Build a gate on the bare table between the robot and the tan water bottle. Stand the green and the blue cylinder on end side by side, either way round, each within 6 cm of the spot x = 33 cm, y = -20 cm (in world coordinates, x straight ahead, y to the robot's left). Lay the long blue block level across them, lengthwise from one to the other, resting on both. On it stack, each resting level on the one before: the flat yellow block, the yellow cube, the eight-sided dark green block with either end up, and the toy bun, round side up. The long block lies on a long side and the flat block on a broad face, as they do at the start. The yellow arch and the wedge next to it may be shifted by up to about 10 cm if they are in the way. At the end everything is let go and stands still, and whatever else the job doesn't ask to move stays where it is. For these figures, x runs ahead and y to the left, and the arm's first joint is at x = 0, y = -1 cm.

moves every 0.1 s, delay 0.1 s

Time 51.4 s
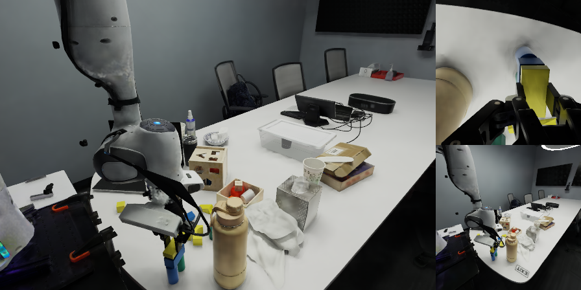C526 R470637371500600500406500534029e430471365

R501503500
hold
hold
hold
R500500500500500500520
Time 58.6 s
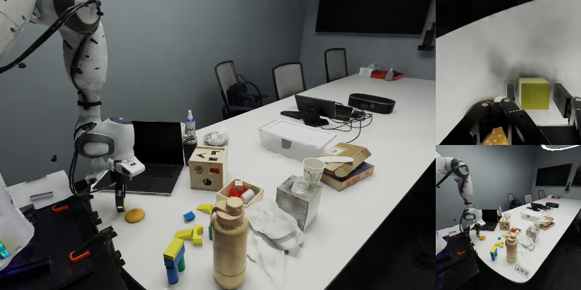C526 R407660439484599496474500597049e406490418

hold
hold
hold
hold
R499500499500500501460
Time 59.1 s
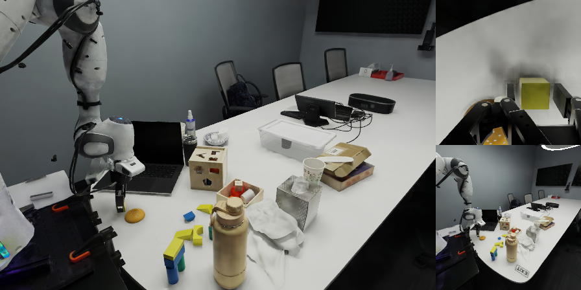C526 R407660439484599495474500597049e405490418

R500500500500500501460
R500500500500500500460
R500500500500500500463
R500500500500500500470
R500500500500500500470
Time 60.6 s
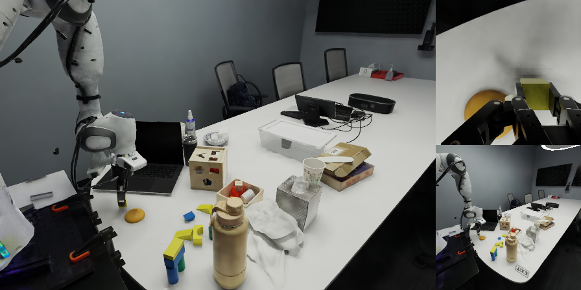C526 R410650440483599496475500597030e402482413

R521442460500511500490
R521454457500511500490
R512469467500508500490
R514475468500507501490
R517477467500507501490
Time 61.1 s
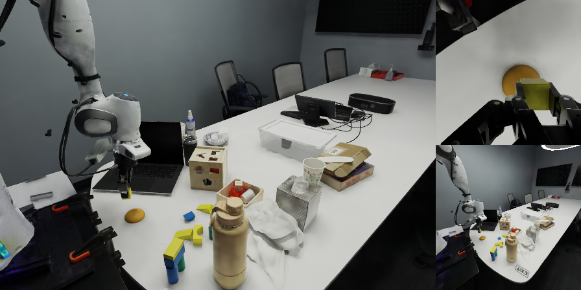C526 R419636429483599498487500599030e400469401

R523477463500508500490
R517480470500505500490
R518480469501505500490
R519480468501505500490
R524480463501505501490
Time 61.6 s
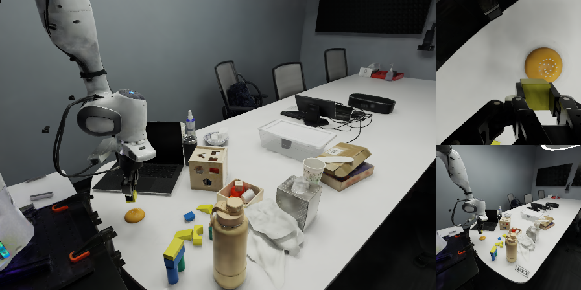C526 R428632419484599499498501600030e402465395

R518483470501503501490
R519483470501504501490
R520484468501505500490
R523484464501506500490
R516486471501504500490
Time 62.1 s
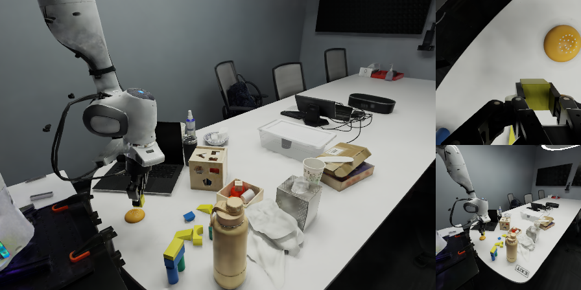C526 R438629408483599500506501600030e404463389

R518487470501504500490
R520487469501504500490
R524487465501505500490
R517489473502504500490
R520490473502504500490
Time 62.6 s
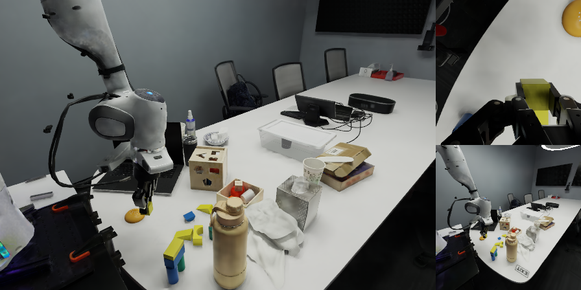C526 R447627396483599501514501599030e407462384

R523491472502504500490
R528491468501505500490
R522492475501504500490
R524495474501504500490
R525497473501505500490
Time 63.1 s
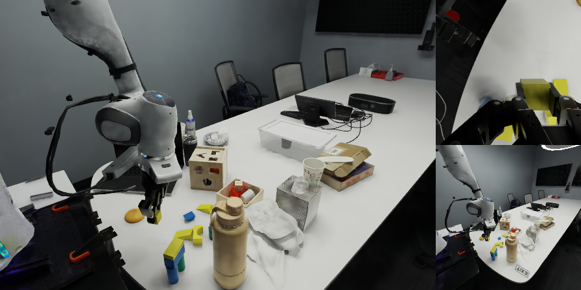C526 R456625386484599503522500597030e410461379

R527499470501505500490
R523501473500504501490
R520506475500503501490
R517510480499502501490
R515512483499502500490
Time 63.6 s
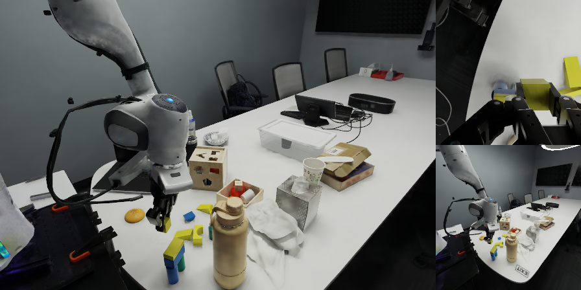C526 R464625378484599506529499596030e414462377

R513512485
R511511488500502500490
R510510491
R509509493500502500490
R508509494
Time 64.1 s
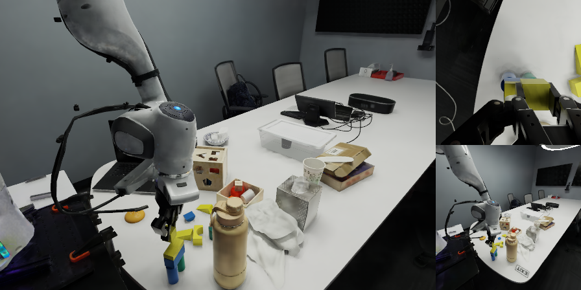C526 R467628373484599505532500595030e418465377

R507508494
R506508494501501500490
R505506496
R503505497
R502503499
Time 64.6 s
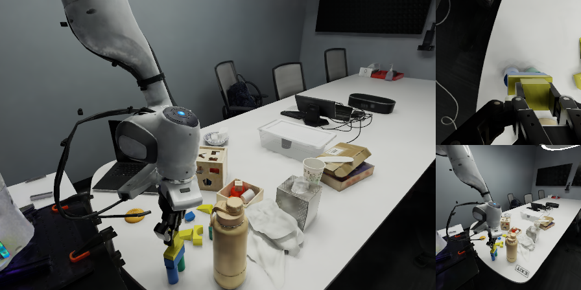C526 R469629371484599505534500594030e420467377

R501503500
R501502500
R501502500
R501502499
R501502499
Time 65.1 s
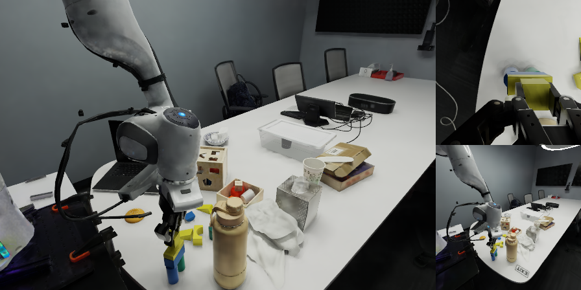C526 R469630371484599506533500594030e421467377

hold
hold
hold
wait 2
R500503500
R500506500
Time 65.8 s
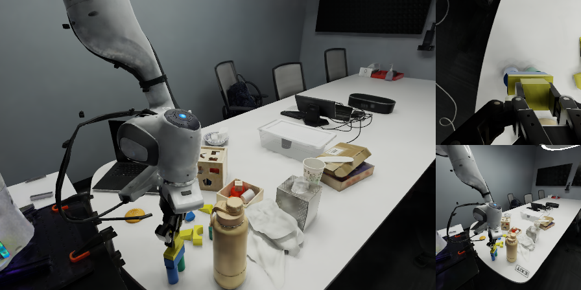C526 R469630371484599506533499594030e422467377

R500508499
R500510498
R501508497
R502505497
R503503497
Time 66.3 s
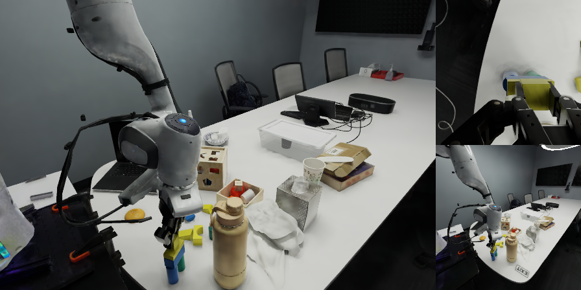C526 R468633372483598507533499594030e423469378

R504501498
R503500498
R503500498
R502500498
hold
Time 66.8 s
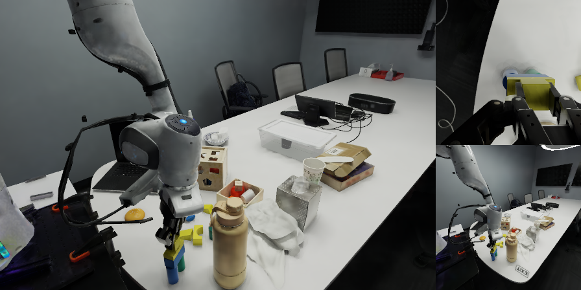C526 R469633372484598506533499594030e424469378

hold
hold
hold
hold
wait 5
R498500500500500501533
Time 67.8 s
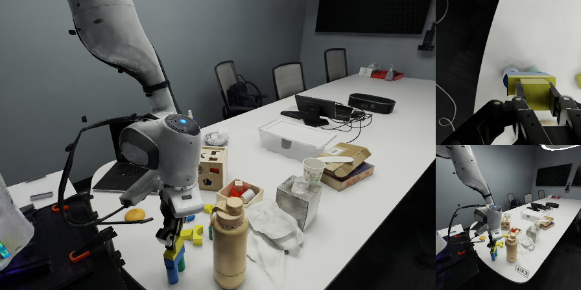C526 R470633371484599506533500594030e423469378

R499500500500500501533
R499477500500500500532
R499455500500500500525
R498448514500497499516
R492448532502494499507
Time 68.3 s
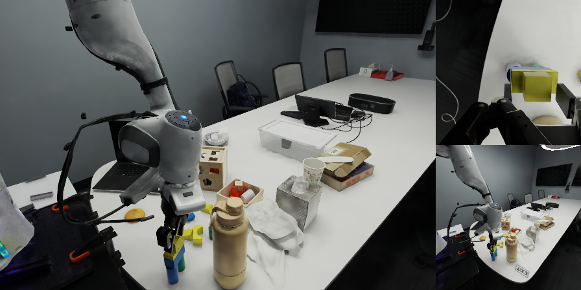C526 R472627370486599503531501595063e420466377

R487456544502491499500
R490470548501490499500
R495481548500490499500
R502489546500490499500
R503494532499493500500
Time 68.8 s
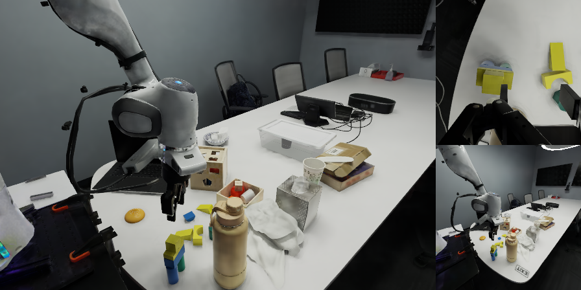C526 R471617387489599504518498598063e410460376

R514500529499492499500
R523507528499491499500
R531513531498489498500
R527514523498491499500
R530522518497490499500
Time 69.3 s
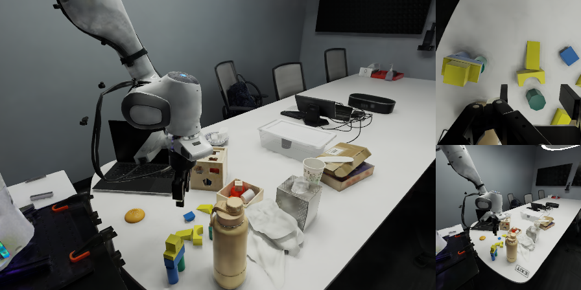C526 R476618399492600504508497600063e411462381

R534527514498489498500
R540532514498488498500
R534527510499491498500
R532532509499491498500
R532537508499490497500
